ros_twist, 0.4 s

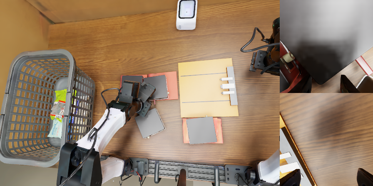R 388 -286 111, 0 0 -100, -26 -96 0, 64. L 280 175 26, 26 -16 -95, -53 -85 0, 31. Camera 145 -11 858, 21 24 -95, 4 -97 -24

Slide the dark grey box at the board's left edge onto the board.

right_twist: {linear: {x: 0.000, y: 0.000, z: 0.000}, angular: {x: 0.00, y: 0.00, z: 0.00}}
right_gripper: {position: 0.063}
left_twist: {linear: {x: 0.039, y: -0.051, z: 0.002}, angular: {x: 0.01, y: -0.01, z: 0.02}}
left_gripper: {position: 0.031}
